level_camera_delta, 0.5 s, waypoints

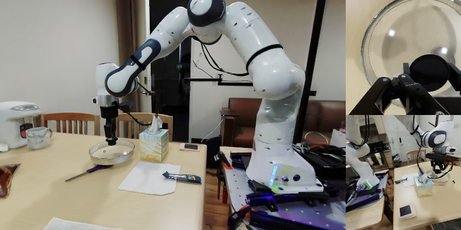R -284 304 772, 0 100 2, 14 2 -99, 55. Camera 408, 0 23 97, 100 -1 0

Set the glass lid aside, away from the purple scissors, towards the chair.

R513494598497483499459
